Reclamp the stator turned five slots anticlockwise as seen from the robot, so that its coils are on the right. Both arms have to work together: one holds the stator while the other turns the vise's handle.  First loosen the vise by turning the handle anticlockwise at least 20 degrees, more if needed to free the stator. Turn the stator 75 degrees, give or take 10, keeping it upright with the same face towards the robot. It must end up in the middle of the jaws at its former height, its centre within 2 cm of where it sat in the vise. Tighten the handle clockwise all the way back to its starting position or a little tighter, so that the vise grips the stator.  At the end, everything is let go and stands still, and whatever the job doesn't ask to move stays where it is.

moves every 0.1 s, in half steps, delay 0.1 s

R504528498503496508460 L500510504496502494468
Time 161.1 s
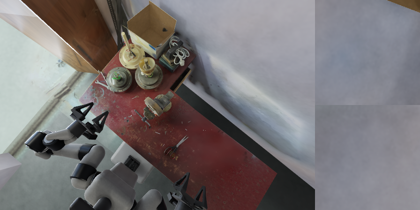C582 R539660197551540576427474563082e520704103 L438657269555538574417533544083e358704219

R508556495503492518460 L501522508491504491468
R515594493502486530463 L499534512487506485480
R516614495505484534483 L501544514485508483500
R514620499505484538500 L501548516482510481500
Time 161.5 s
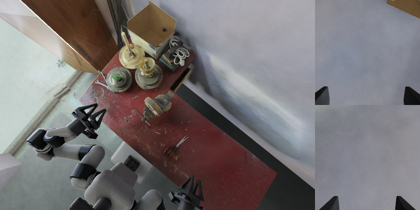C582 R542677196535545582427458554038e513712101 L438663271563538568423546545055e358709215

R508618503503486538500 L501546516482510481500
R503616510501486538500 L503546514482508481500
R495616514501486538500 L505548512482508481500
R492612521501490540500e471540510 L507550511482508481500
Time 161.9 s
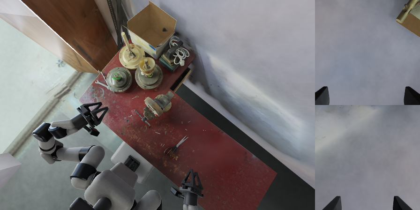C582 R543700198515550585437438547038e504722101 L439672274572537559434561543055e360716209

R486610527499490540500e477538514 L507548513482508479500
R479602534499492538500 L509550511482508479500
R475594538499492536500 L509550511484508481500
R469590543497496538500 L511550509484508481500
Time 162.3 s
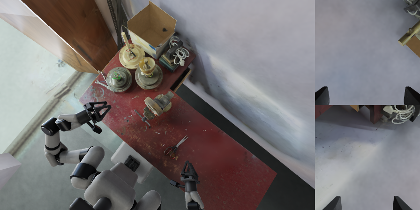C582 R540721205496553585453424546038e501727102 L441681276580532550446575539055e361721204

R467588545495498540500 L513550509482506481500
R462582547493498541500e499522516 L515552507482506481500
R458578549493498539500e502524522 L517552509482506479500
R460568551493504537500 L517552509482506479500
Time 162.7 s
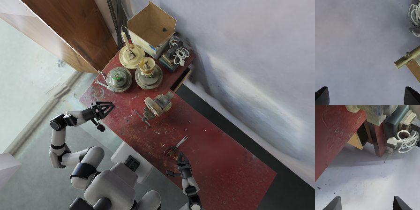C582 R532736214481554582472417549038e501730104 L443690278586527543457584533055e363725201

R458562549493506539500 L519552509482506479500
R452560548491504539500 L523552506482504479500e527534488
R451556546491504537500 L525552506482504479500e533538487
R451554544489504535500e494524527 L526548504484504479500
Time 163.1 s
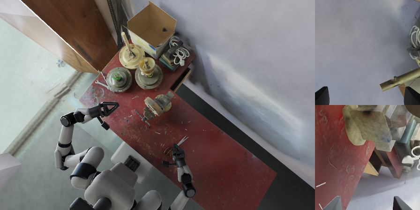C582 R523748223470552580498416554038e502733107 L447703279591520537471593521055e366730197

R447550542489504537500e488528529 L528546504484504479500
R449544540489506539500 L532550504482502479500
R447544538489506537500 L534552503482500479500e541536485
R445542534487506537500 L536554499482500479500e549540480
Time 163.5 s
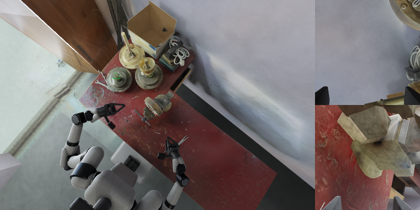C582 R511760232458548577524424561038e500738113 L455716279594511532486599508055e373736194

R444540532487506537500 L540550499484500479500
R444536530487506537500 L546544494484498479500
R442536529487506537500 L550546494482496479500
R442534525487506537500 L553544488482496479500e562532469
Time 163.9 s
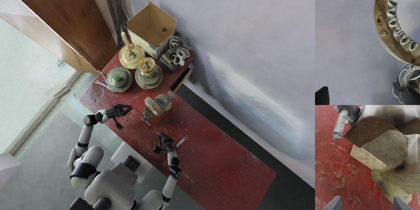C582 R501766237450544575542437565038e496741116 L463725277595503531498600498055e380742190

R441532521487506537500 L555542484482496479500e567532463
R449526516489504533500 L547526484485494483500
R457520513490504527500 L539516485487494487500
R469514508493502519500 L527512488491496491500
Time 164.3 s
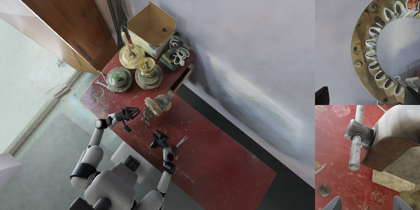C582 R493772241445539574556452567038e492743119 L472733274594497535509599485055e389746184

R474506506497500514500 L521504488495498492500
R482504501497500510500 L510500497e525506488
R486500501498500506500 L506496500e519506492
R488498499 L504496500
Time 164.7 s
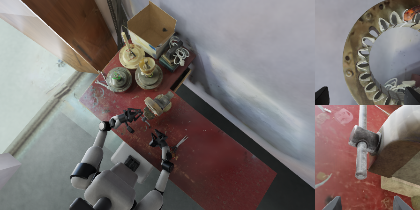C582 R491774242444538574559456567038e490744120 L474733273593493536514598484055e393747181

R488498501 L504498500
R490498501 L504498500
R490496501 L506498500
R492498501 L504500498
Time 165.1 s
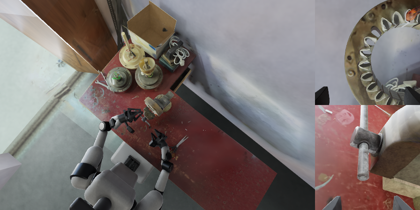C582 R491774242444537574559456568038e490744120 L474733273593494536513598483055e394747181

R494500500
hold
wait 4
L506496504e493498511
L521490510498500498500e474496530
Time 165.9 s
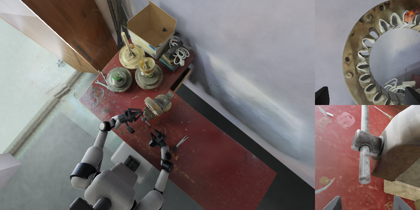C582 R490774242443537574560457568038e490744120 L475734273593494536513598483055e392747183

L535482517e454490556
L542478519e445482572
L535484515504500502500e449480570
L523492510e464482549
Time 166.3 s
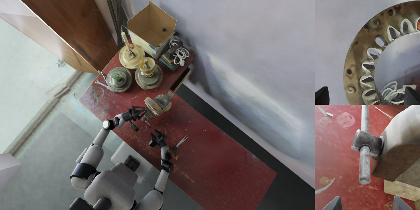C582 R490774242443537574560457568038e490744120 L482732277593495537513597481055e386745191

L510496503e484492523
hold
hold
L498496502
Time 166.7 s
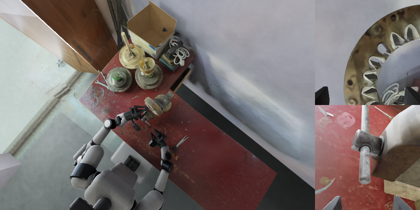C582 R490774242443537574560457568038e490744120 L484731277593495536512598482055e382743195

L498496502
hold
hold
R487512519496502496500 L511496507500498500500
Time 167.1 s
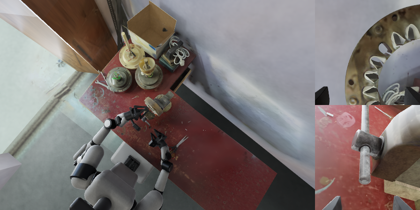C582 R489774242443537573560457568038e489745122 L484731277593495537513598483055e383744196

R473524538491504493500 L521496512
R470526547493506489500 L531496514500498500500
R483524545493508487500 L531500518
R485524541493508489500 L534498519500496502500
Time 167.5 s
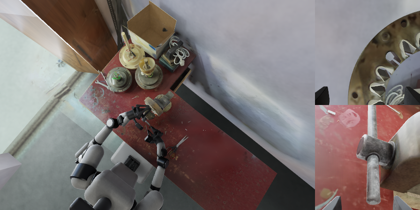C582 R483779249447545572559459569038e487746126 L489730279592494538514598483055e386744199

R487524539493506490500 L532498522
R492518531498504494490 L527500518500498502495
R496510524502502496490 L521502516498498502495e529510508
R501504514502502496467 L513502509498498500460e522508498
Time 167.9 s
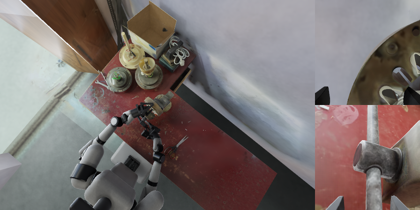C582 R480783254450549572560459569028e485747130 L494730283592494540513598484051e390746202

R502500506502502498472 L504502504500500500460
R502500500500500498486 L502498500500500500463
R504500500500500498489 L502496498500500500467
R504502500500500498489 L502498498500500500467
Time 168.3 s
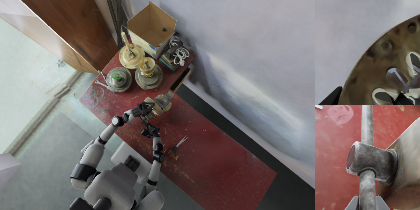C582 R480783255451548573560458568012e485748131 L495731284591496540512598483035e391746202

R504502500500500498489 L502500500500500498467
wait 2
L502496498
L502496498
L502496498
L502496498
L502496498
L502496498
R506496496489500489490 L502496498
R511492491478500478490
R517488487472500472490
R519484484472500472490
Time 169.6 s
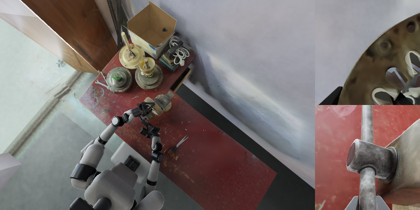C582 R481781255458562566555459573012e487747132 L495731284591496540512598483034e391746202

R517482487472500472490
R515478489474500472490
R510478495474500474490
R504482500472500474490
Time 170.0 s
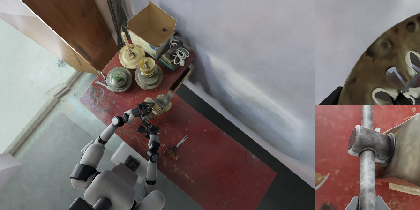C582 R482776253472580553547464580012e491747136 L495731284591496540512598483034e391746202

R502488504485500483490
R502498502494500494490
hold
R504502502
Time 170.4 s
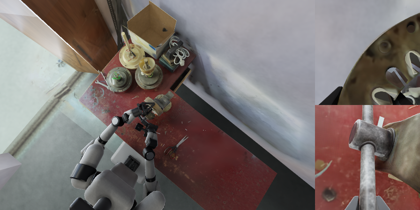C582 R482774253478586547545467583012e493746140 L495731284591496540512598483034e391746202

R504502502
R504504502
R504504500
R504504500
R504504500 L502490500496502494490
R504502502 L500484498491502491490
R504502502 L496482498482502481490
R504504500 L496480498478504476490
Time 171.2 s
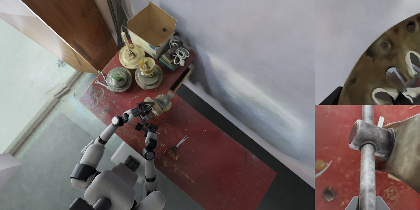C582 R482774253478586546545467583012e493746140 L494731285591495541516596477034e392747201

R504504500 L498480496478504472490
R504504500 L502480494478504470490
R504502500 L502482494477504468490
R504504500 L504484496476504470490
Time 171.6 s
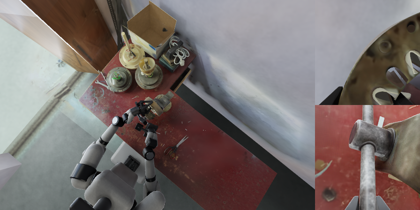C582 R482774253478586546545467583012e493746140 L492732287589487544531587462034e394748199

R504502502 L502484496478504470490
R504502500 L500484496478504470490
R504504500 L498486496477504468490
R504504500 L498488494476502470490
